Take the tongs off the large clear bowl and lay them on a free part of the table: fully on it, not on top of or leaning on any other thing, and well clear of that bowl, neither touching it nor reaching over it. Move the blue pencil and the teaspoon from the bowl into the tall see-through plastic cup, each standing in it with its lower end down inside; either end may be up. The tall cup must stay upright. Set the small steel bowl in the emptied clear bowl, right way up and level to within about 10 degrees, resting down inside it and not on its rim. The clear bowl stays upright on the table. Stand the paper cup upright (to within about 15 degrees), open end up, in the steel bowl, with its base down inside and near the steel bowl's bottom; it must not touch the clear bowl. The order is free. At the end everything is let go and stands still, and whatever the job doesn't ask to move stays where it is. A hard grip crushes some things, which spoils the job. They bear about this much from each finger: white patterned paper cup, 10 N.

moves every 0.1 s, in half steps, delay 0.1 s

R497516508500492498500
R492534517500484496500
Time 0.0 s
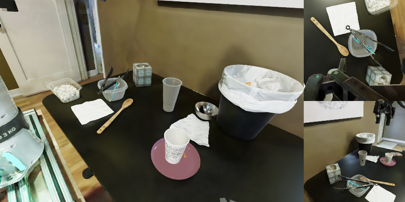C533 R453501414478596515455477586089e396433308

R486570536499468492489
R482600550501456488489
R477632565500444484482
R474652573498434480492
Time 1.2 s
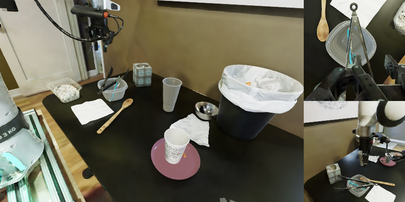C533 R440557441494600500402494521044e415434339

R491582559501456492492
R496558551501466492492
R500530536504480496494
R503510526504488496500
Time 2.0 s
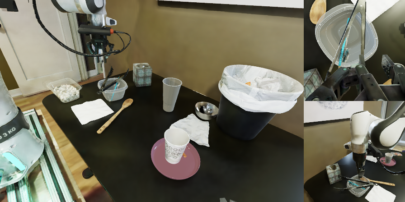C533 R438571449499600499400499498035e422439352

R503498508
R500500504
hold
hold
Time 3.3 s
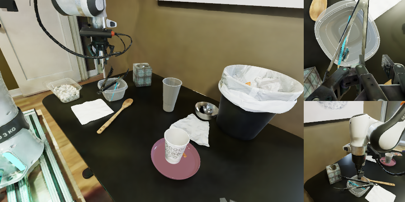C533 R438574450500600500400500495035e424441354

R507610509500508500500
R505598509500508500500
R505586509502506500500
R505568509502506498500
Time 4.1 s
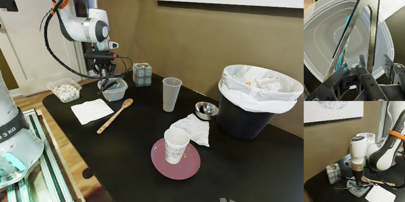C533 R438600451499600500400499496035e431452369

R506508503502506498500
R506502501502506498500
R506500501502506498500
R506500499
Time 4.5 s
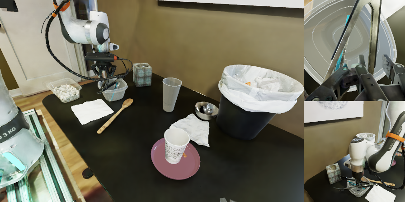C533 R438601452499600500400499496035e432453370

R506500499
R506500497
hold
hold
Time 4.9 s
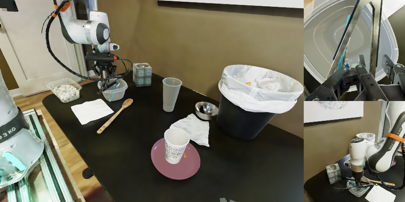C533 R439602452499600500400499498035e431453370

hold
hold
hold
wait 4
R498500498500498500465
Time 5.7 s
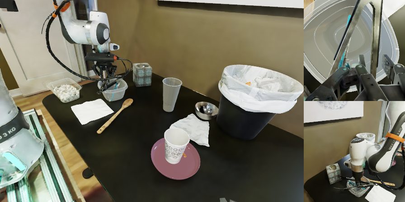C533 R439602452500600500400500499035e431453370

R500498498500498500465
R500498498500500500467
R500498500500500500477
R500498500500500500487
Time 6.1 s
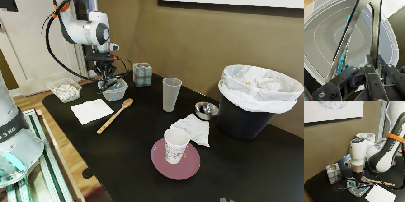C533 R439602452500600500400500499012e431453370

R500498500500500500489
R500476500500500500489
R500456500500500500490
R505426489
R509404475
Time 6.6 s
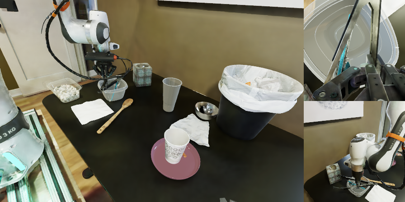C533 R440600453500600501400500499011e431452369

R525412437498506502490
R539430403498508502490
R559460364498512502490
R570480339498514502490
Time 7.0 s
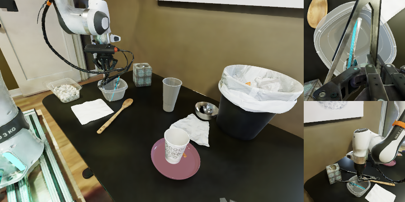C533 R444590446501600502400501502011e429445360

R577492330502516502490
R581496328504518502490
R583494329504518502490
R583492331506518501490
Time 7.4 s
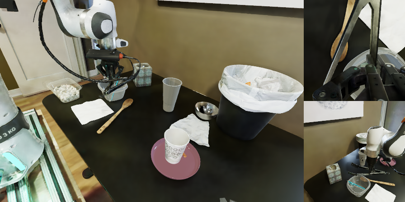C533 R456590422501600501401500512011e428439349

R582492338506516499490
R582492342506516499490
R575500350506516497490
R571510361506514497490
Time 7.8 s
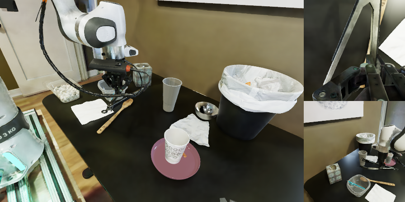C533 R469591397500600502402500522011e427436340

R553540385506514497490
R539570405506514499490
R525594435504510500490
R517612456502508502490
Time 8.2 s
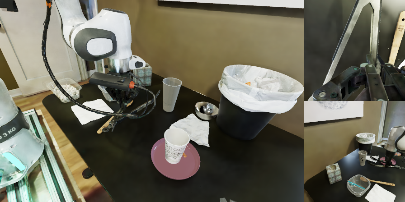C533 R477596378502600504405501530011e431437337

R512614479
R509612493
R513598507
R516586516
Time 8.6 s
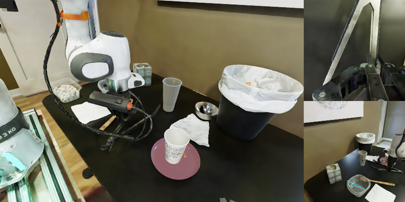C533 R476610372502600504406501533011e445444344

R518570518
R518556518
R518538516
R518524514
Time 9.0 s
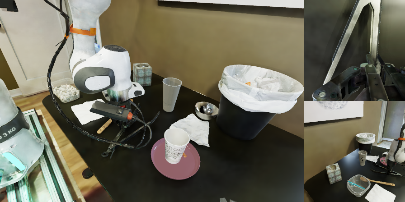C533 R477619372501600504406500533011e454452349

R516514512
R516510512
R513508509
R507506505
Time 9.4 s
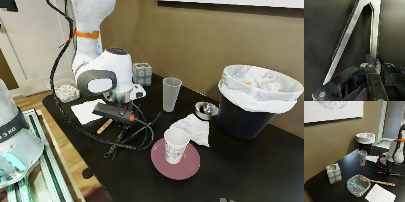C533 R478621373502600504405500532011e456454350

R500506504
R498502502
hold
hold
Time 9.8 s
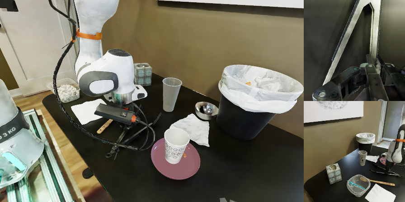C533 R479622374501600505405499532011e458455350

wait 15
R498500498
R496500496500500500525
R496500496500500500525
R496500498500500500525
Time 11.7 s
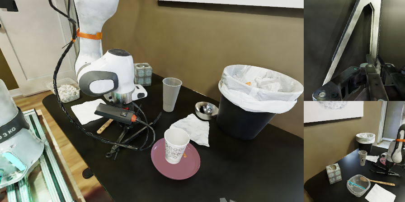C533 R479622374501600505405500532015e458455350

R498500498500500500516
R498482500500500500506
R500464500
R498432504
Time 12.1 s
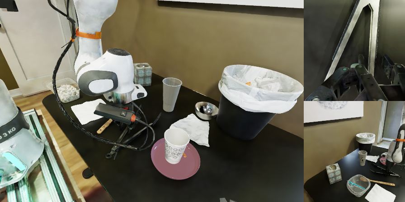C533 R479621374501600505405500532035e456453349

R495406511
R486402540496500500500
R476408567494500501500
R462424609490498501500
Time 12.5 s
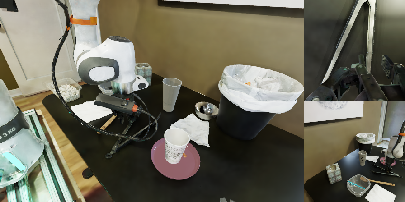C533 R479611376501600504405500531035e447446346

R456440638488496503500
R458452656486496504500
R468460661484496504500
R478464660482496502500
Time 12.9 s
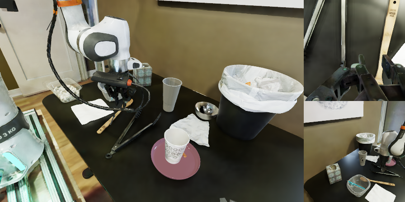C533 R470600396499600499404499528035e431440348

R486468659480496502500
R488472660480496500500
R489480662478496501500
R487488667478494501500
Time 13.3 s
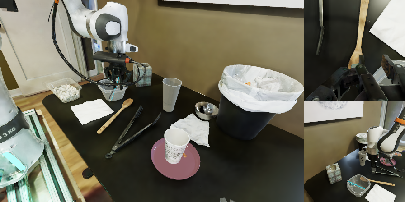C533 R464591419496600492403498525035e426441353

R485492671478494501500
R487496669478494501500
R489500666478496499500
R495506648480496498500
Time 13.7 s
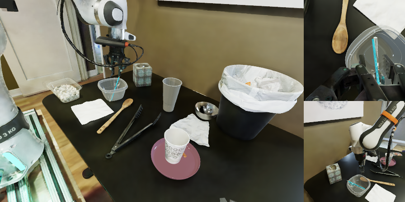C533 R457583441494599484402498521035e426446363

R499510633484498498500
R506518602486498498500
R511524579487500495500
R518528552489502495500
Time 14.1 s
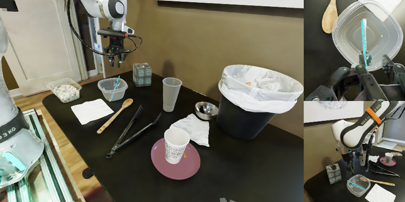C533 R453580458493597478402497519035e426454373

R520532532491502495500
R520532520493502495500
R519530512495502494500
R517528508495502494500
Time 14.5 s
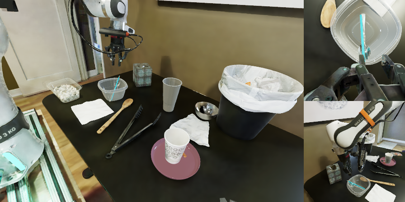C533 R454580463493597476402497518035e427458377

R517528506495502494500
R515526506496502496500
R511520507
R507510505
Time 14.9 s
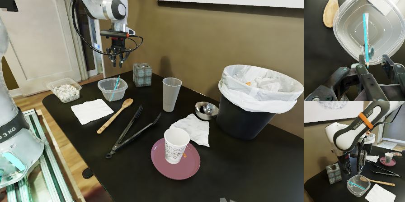C533 R455583463495597475402500519035e427460378

R502502502
R500496500
R498492498
R498494496
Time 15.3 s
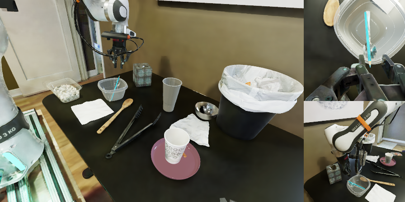C533 R456584464495596474402500519035e428462380

R498496496
R497496494
R497496494
R497496494
R499496494
R499496494
R499498494
R499500494
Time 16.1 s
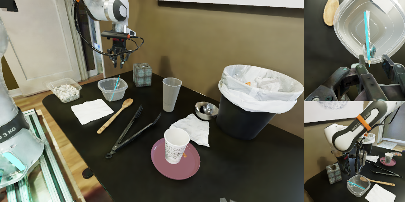C533 R456583464495597474402500519035e428462380

R499500494
R500502496
hold
hold
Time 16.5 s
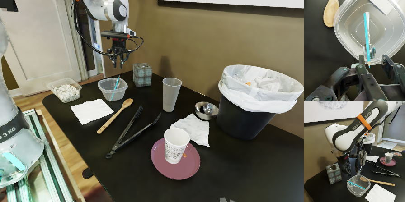C533 R456583463494596474402500519035e428461379

hold
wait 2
R498518498502500500494
R495538494502500500494
R491566489502500500485
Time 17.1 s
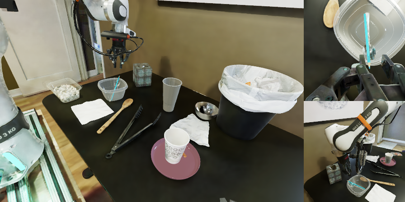C533 R456584463494596474402500519031e428461379

R488588487502500500490
R489598495502500500491
R492600501
R497588510
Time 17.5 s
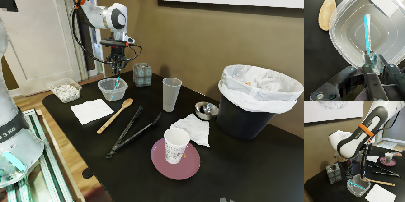C533 R454594460494597474402499519018e428463381

R502576514
R504558518
R504546520
R505530522
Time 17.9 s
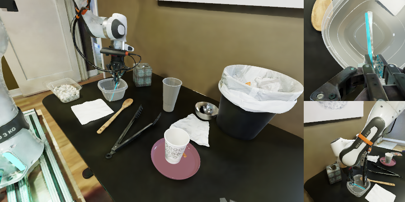C533 R453604459494596474402499519018e429467384

R505520522
R505516524
R506514521
R506514521
R506514521
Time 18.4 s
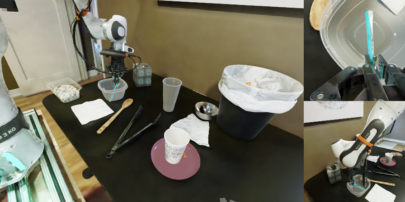C533 R453605459494597475402499519018e429469384

R504514518
R503512512
R501508506
hold
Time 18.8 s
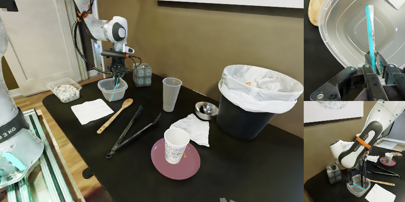C533 R454607461495597475402499519018e430470385

hold
R500496498
R500496498
R500496496
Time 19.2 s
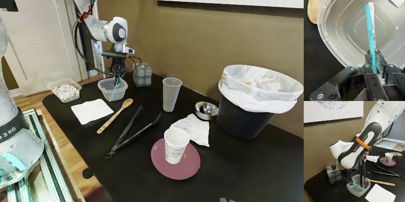C533 R454607462495597475402500519018e430471386

R500496496
R500496496
R500496496
R500496496
R498496496
R498496496
R498496496
R500496496
R500496496
R500496496
R500498496
R499498494
R499500494
R499500494
R500500496
R500500498498500500482
R500500500498500500482
R500500500500500500485
